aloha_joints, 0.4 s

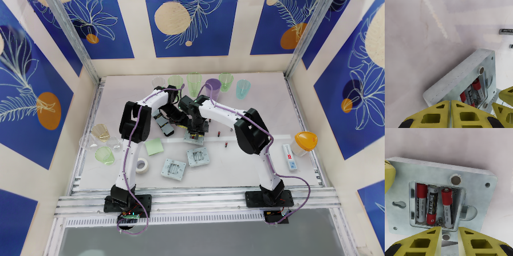R joints 44 126 102 -64 0 52, 312 -6 55, 2 2 -100, -12 -99 -2, 13. L joints -21 136 106 -63 42 13, 367 40 39, -29 -60 -74, -42 -62 66, 0. Camera -203 24 971, 52 -1 -86, -3 -100 -1
[-0.370, 2.379, 1.850, -1.105, 0.738, 0.231, 0.00, 0.767, 2.193, 1.789, -1.126, 0.008, 0.900, 0.14]

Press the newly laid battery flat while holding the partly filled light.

[-0.369, 2.386, 1.843, -1.107, 0.717, 0.229, 0.00, 0.710, 2.333, 2.024, -1.327, -0.190, 0.959, 0.14]
